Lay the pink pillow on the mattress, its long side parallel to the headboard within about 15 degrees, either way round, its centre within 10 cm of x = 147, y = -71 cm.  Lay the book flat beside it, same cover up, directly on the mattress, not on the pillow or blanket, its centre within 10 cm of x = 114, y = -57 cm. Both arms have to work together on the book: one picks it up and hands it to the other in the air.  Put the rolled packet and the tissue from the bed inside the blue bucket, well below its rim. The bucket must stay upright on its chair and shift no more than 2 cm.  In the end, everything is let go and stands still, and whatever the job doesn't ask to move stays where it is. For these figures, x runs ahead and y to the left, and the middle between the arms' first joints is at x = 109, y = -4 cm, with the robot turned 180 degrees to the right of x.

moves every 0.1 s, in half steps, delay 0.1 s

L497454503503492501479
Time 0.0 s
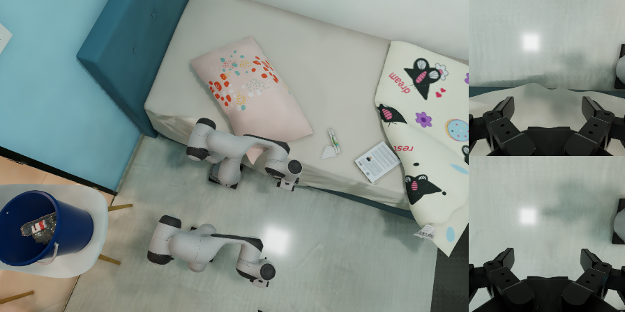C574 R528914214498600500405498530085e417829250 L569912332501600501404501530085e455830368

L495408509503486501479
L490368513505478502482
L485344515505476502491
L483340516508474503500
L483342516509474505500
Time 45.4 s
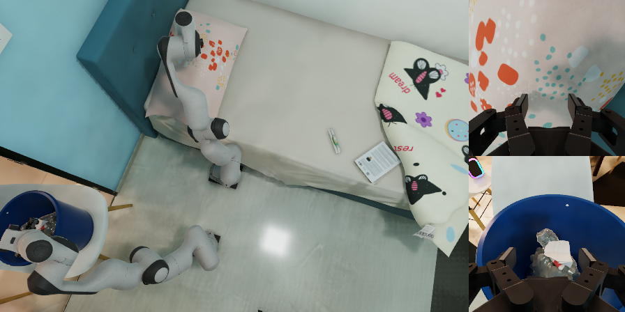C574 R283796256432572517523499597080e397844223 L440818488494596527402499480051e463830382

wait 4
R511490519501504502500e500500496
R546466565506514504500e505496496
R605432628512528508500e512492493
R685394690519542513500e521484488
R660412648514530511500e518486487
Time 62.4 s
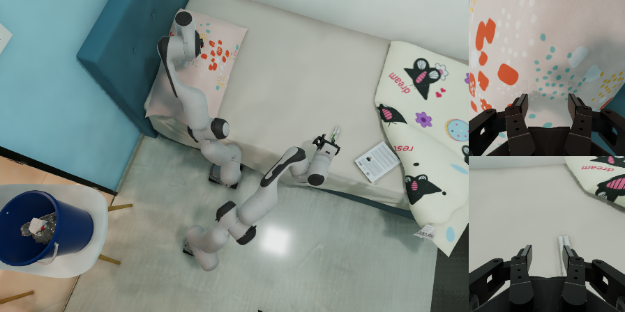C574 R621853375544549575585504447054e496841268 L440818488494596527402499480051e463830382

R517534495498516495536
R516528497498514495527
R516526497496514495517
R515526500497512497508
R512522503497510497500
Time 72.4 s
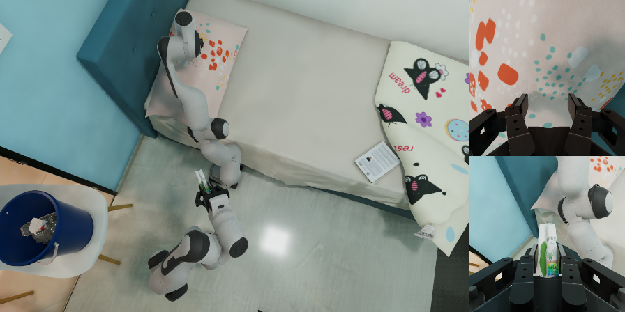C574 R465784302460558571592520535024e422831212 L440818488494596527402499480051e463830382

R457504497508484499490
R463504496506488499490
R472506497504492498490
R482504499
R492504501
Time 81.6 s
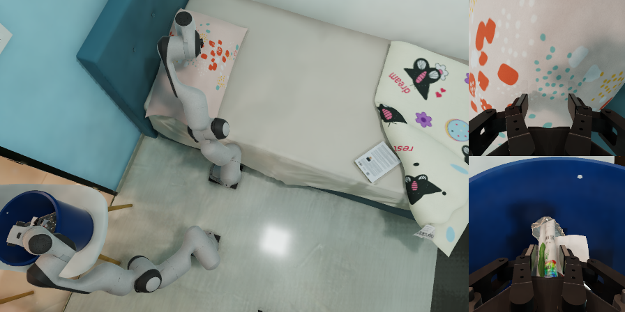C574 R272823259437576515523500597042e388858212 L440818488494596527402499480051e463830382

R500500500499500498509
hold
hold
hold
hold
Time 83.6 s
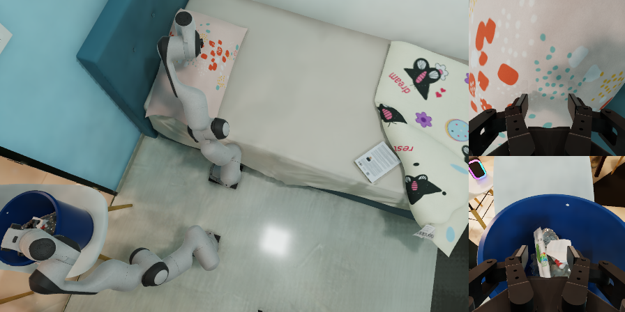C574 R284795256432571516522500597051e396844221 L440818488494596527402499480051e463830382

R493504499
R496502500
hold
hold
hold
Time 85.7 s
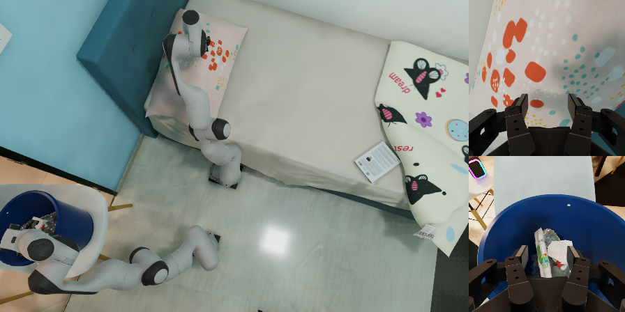C574 R283796256431571515522501598051e396844222 L456814490498595530403504478051e466829381

L696490494503484488500e530484480
L712492485502484486500e532484477
L731494472503482483500e533484475
L739496457503482483500e534484472
L745502442503482483500e533484470
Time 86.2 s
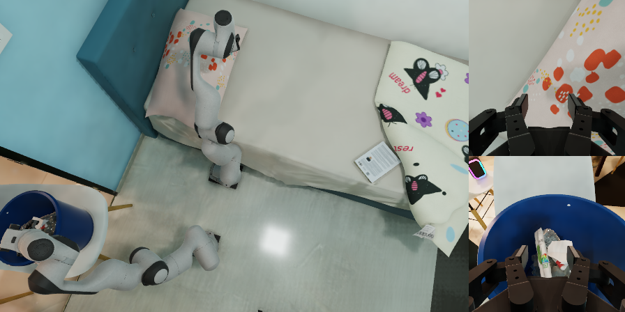C574 R283796256431571515522501598051e396844222 L497810485503595532406513470051e472826379

L742508424502482484500e531484467
L737516408500480485500e530486465
L725522396500480485500e528488466
L712530386498480486500e526488465
L696536378498480486500e521490464
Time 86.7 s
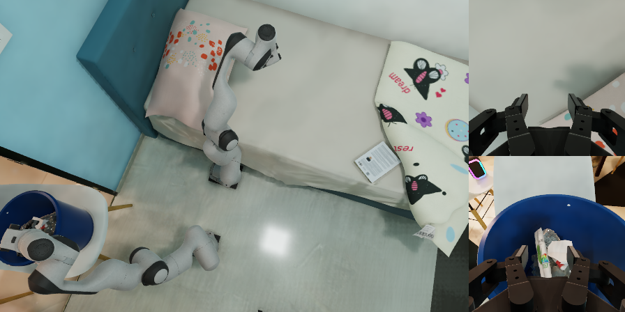C574 R283796256431571515522501598051e396844222 L542808465507594535411522461051e479823374

L677542376496482486500e518492466
L656544378496482486500e514494468
L633548386495484489500e511494471
L611548400496486491500e508496474
L590546416494488492500e506496478
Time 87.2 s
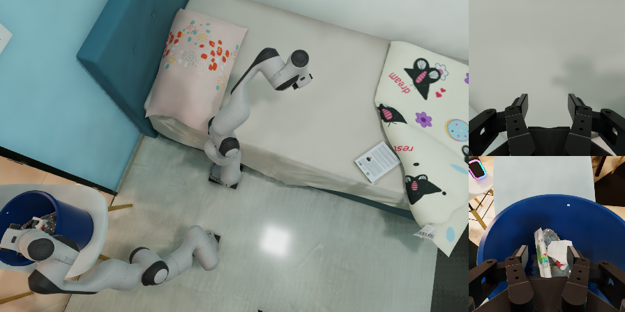C574 R283796256431571515522501598051e396844222 L571812439510593536416527453051e483822369

L570544436495490493500e503498483
L548538461496492495500e501498487
L530532484496494495500e500500491
L519528498496494495500
L513526505495496498500
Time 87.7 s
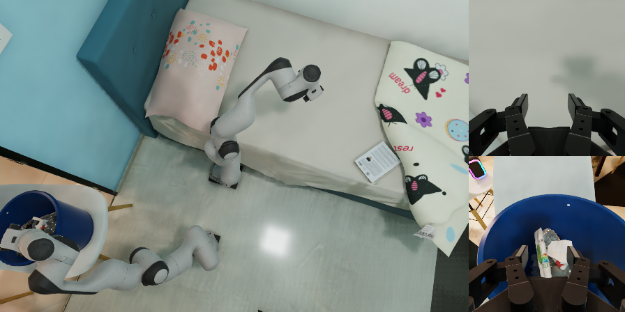C574 R284796256431571515522501598051e396844222 L579814430511593536418529450051e484822367

L511526506495496498500
L512526503495498498500
L514526502
L512522503
L510516502
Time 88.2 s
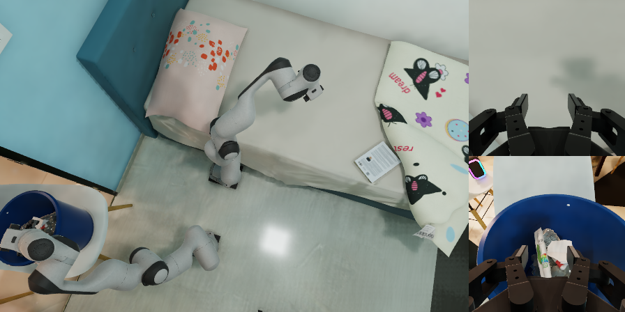C574 R284796256431571515522501597051e396844221 L580816431511593535419529449051e484822366

L504508500
hold
hold
hold
hold
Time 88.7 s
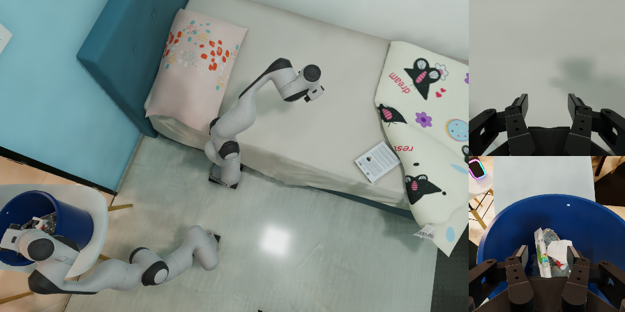C574 R283796256431571515522501597051e396844221 L581817431511593534419529449051e485821366

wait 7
L512498497502498499500e506500499
L544498485507496497500e523498497
L590500467515492494500e546496491
L647508442522490490500e574496485
L696520415527488488500e601498477
L735534389532486484500e625504471
L760550361534488478500e641512464
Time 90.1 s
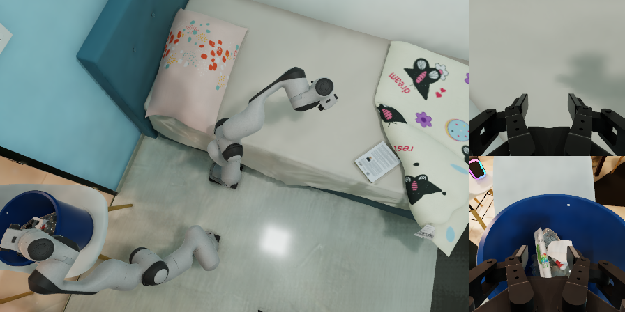C574 R283796256431571515522501597051e396844221 L606819418519588544425541449051e494821363

L689538399526492484500e611512473
L691548383522494480500e613520470
L699560362518496472500e616528466
L717578319513500466500e626538458
L662564358511500475500e600532464
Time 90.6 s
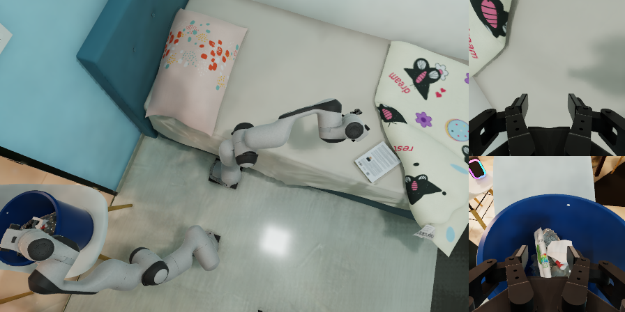C574 R283796256431571515522500598051e396844221 L646832388532579553434559453051e513824357

L658580338507502475500e602540459
L650586331503504472500e597546457
L645596313498506470500e594550456
L627600313495506474500e590552456
L601588342495506478500e575548462
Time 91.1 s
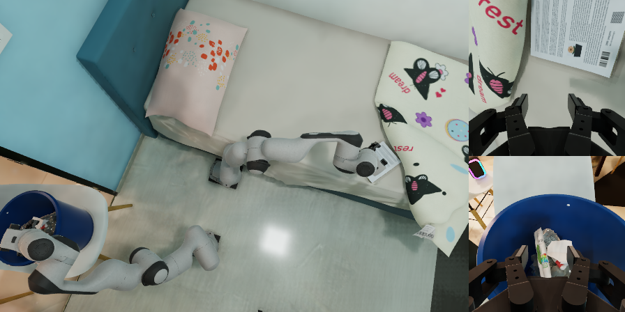C574 R283796256431571515522500598051e396844221 L673852352547574549443567453051e528830350

L572556396497504484500e555538471
L546522451500500489500e537524484
L527498488503498492500
L517486503507498495500
L513486505507500495500
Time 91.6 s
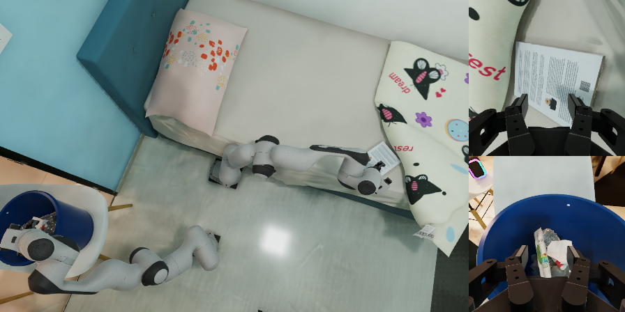C574 R283796256431571515522500598051e396844221 L680860338552573545446568451051e535835346

L512492503507500497500
L511496504507500497500
L510500502
L508502499
L507502495
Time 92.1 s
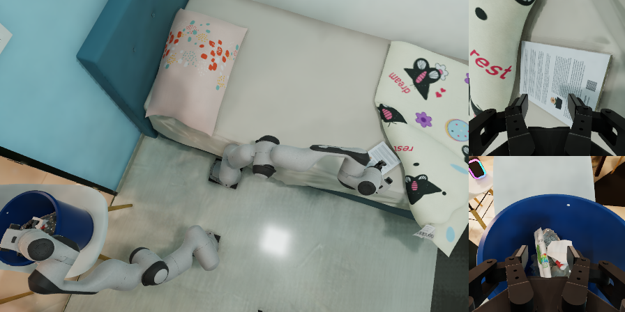C574 R283796256431571515522500598051e396844221 L681859339553571547447570453051e535835346

L505500496
L501498497
hold
hold
hold
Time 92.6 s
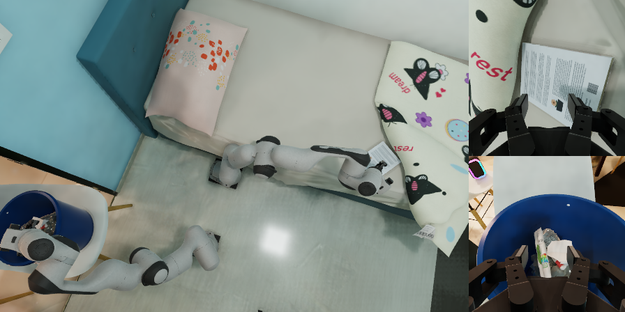C574 R283796256431571515522500598051e396844221 L682859339553571547447571453051e536835346

hold
hold
L513516514501500502460
L529530526501500502460
L543544538501500502460
L556550547501500502461
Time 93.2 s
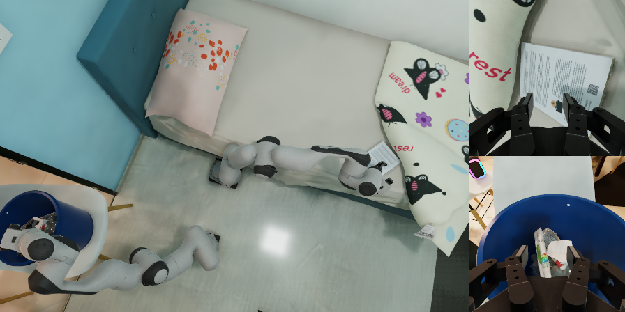C574 R283796256431571515522500598051e396844221 L685863341552571547447571453024e538837346

L555552546501500502471
L551550541501502502481
L535546526500504500490
L522544514
L510544509
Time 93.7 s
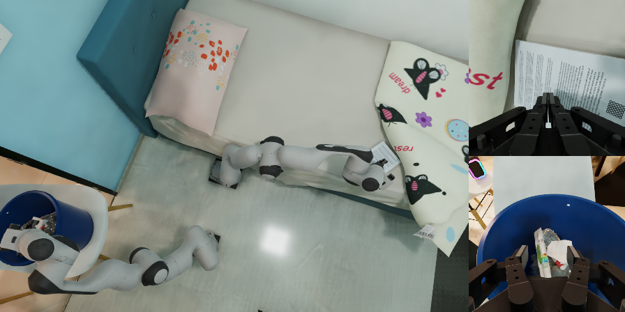C574 R283796256431571515522500598051e396844221 L692872346552571547447570453001e543841347

L501546506
L497534508
L493522510
L483522497
L475524483
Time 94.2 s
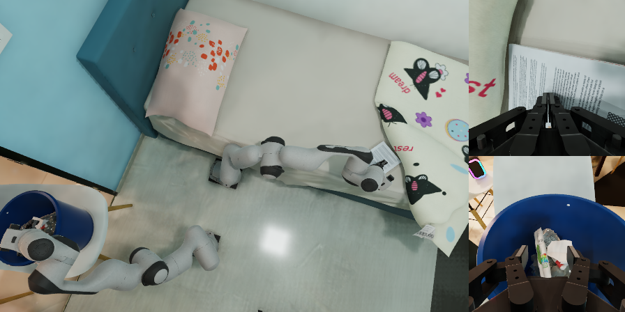C574 R283796256431571515522500598051e396844221 L693875346553570547447571454001e544841347

L475524483
L468524473
L463524466
L460524465
L465524474498498505499
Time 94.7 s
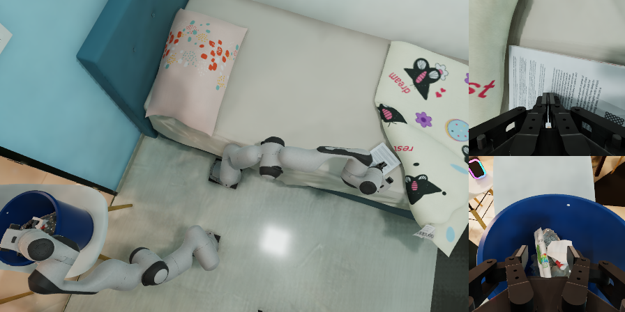C574 R283796256431571515522500598051e396844221 L691875342554569547448572454001e543841346

L464524479496498506499
L464524483496498506499
L462524484497498508499
L461524482499498507499
L460524478499498507499
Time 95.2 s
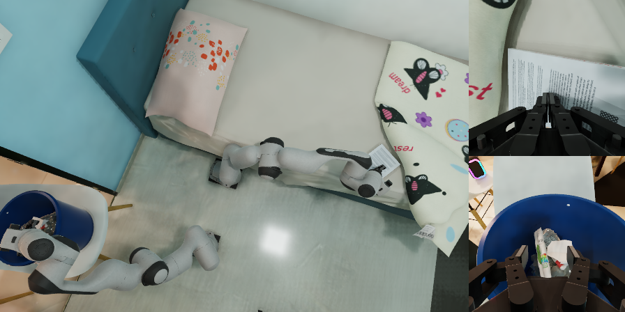C574 R283796256431571515522500598051e396844221 L690875339555569547448572454001e542840345

L461524482499498507499
L464524488499496507499
L466524493497496508499
L468524497499496507499
L469524499499496507499
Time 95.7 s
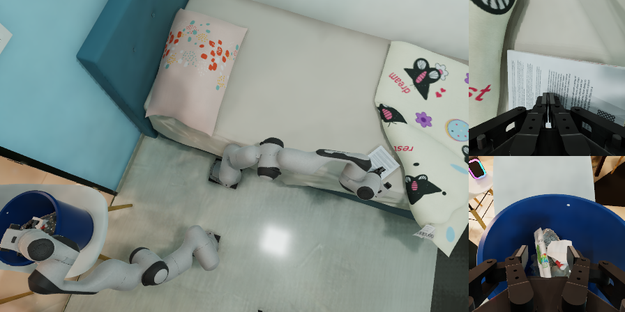C574 R283796256431571515522500597051e396844221 L689875337555569547448572454001e541839345

L469524499499496507499
L470524500499496507499
L474524501499498507499
L479524503499498507499
L482522504499498507499
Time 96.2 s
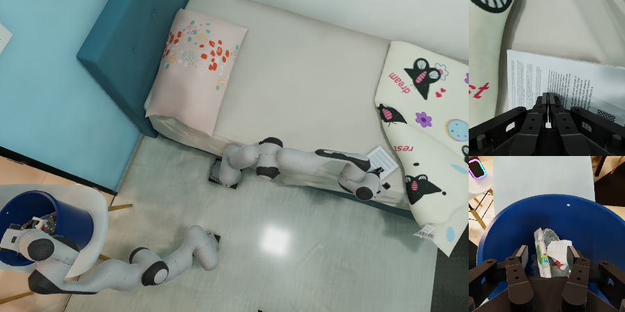C574 R283796256431571515522500597051e396844221 L687875336555569547448572454001e540838345

L484522503499498507499
L483486501500496504499
L482450499500496504499
L471444474506490499540
L466442447511486491540
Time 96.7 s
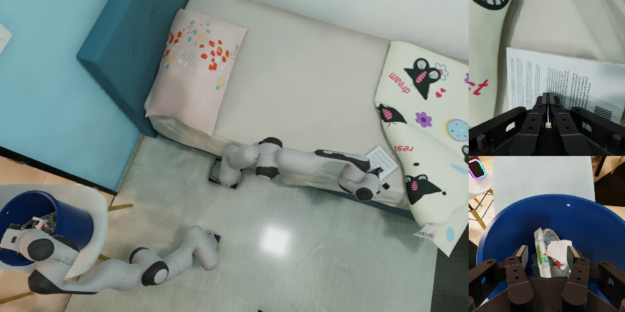C574 R283796256431571515522500597051e396844221 L685873336553570548448572453004e538838344

L472456447513488490540
L472470438518486486540
L473476440521484482538
L478480451519484483529
L478484444521482482520
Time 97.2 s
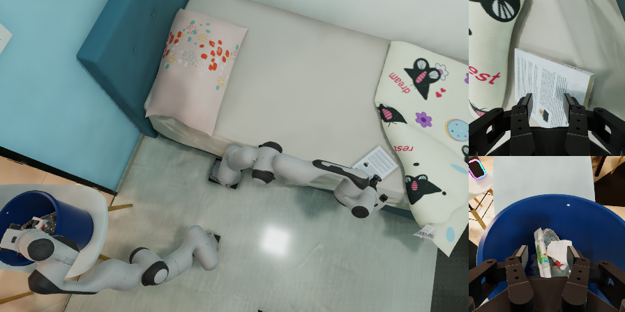C574 R283796256431571515522500597051e396844221 L677867322554560559458580457049e536837338

L479486448519482483511
L484486450519482483500
L496486467514488487500
L503484472512488488500
L506484480511490491500
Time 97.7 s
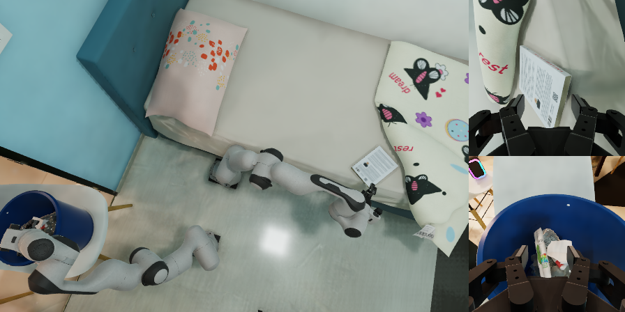C574 R283796256431571515522500597051e396844221 L670867311553549570469587462060e535840331

L505484482509490491500
L506486480509490491500
L507486482508492492500
L508486483508492494500
L510488487508494494500
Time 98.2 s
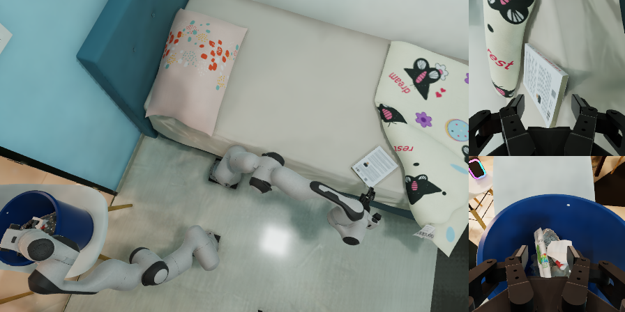C574 R283796256431571515522500597051e396844221 L668866307552544573474590465060e536842327

L508488488507494495500
L508488488507494495500
L510488493505494496500
L512490497505496496500
L513490501
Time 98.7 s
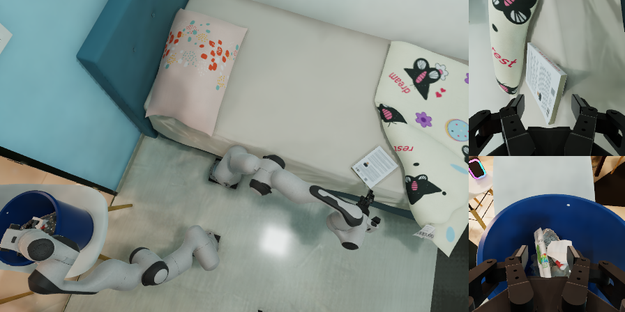C574 R283796256431571515522500597051e396844221 L667866304551541576477591466060e537843325

L515492504
L515490504
L513490505
L512492501
L509494500
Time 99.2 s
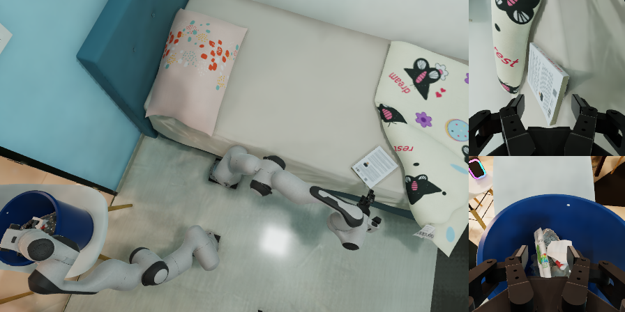C574 R283796256431571515522500597051e396844221 L669865305551540576479592467060e538844324

L505496498
hold
hold
hold
hold
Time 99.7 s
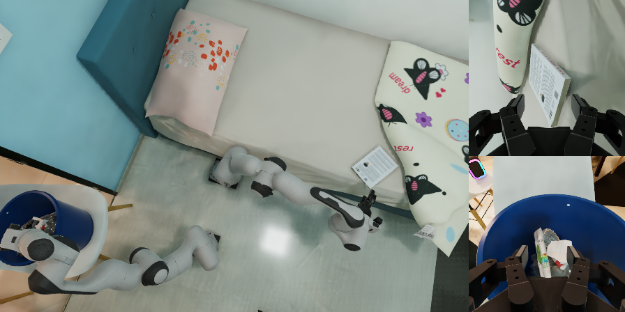C574 R283796256431571515522500597051e396844221 L669864304551539577478592467060e539846323

hold
hold
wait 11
L501522508512502493500
L506540513523506483500
L509558516534510474500
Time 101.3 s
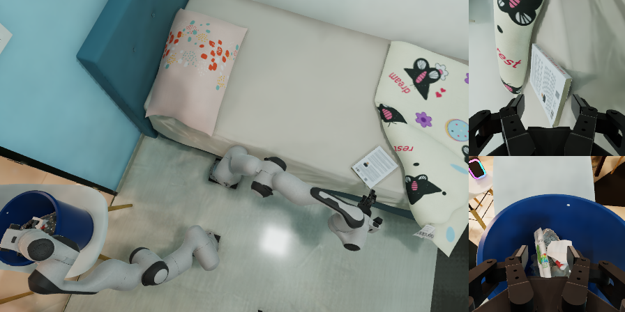C574 R283796256431571515522500597051e396844221 L670865306551534579480594472060e538846323

L511570515536512469500
L510570517535514469500
L512562523532516473500
L523544532523514479500
L530530537512512484500
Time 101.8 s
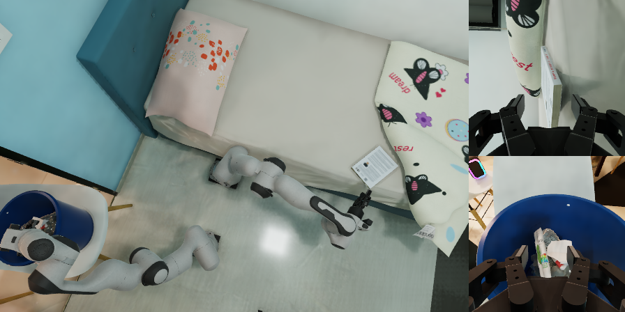C574 R283796256431571515522500597051e396844221 L672877310559506581494600497060e538846323

L531518535506508489500
L530510528501508493500
L529508522498506495500
L527508516498506495500
L525508513496506495500
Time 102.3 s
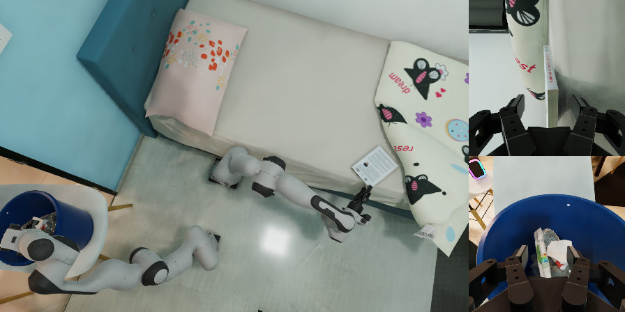C574 R283796256431571515522500597051e396844221 L676879316560500580498600501060e539845324

L525510511496506495500
L525510511497506497500
L526510510497506497500
L526510508497506497500
L521510504497506497460
